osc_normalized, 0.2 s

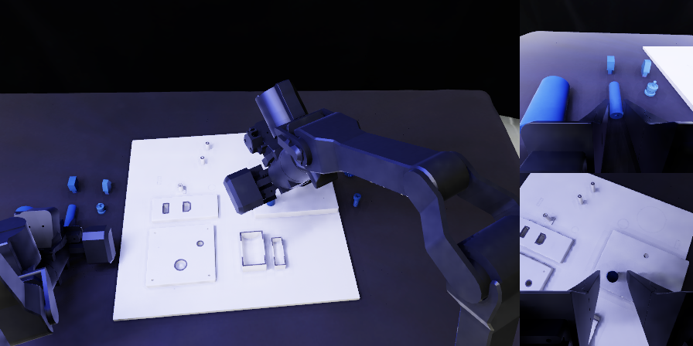R 398 -30 77, 44 24 -87, 48 -88 0, 32. L 362 328 13, 91 5 -41, 5 -100 1, 17. Camera -120 -2 713, 65 -1 -76, -1 -100 0

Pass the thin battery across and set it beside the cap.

[-0.003, 0.004, -0.096, 0.000, 0.000, 0.000, 0.27, 0.000, -0.005, 0.004, -0.002, 0.003, -0.004, 0.39]
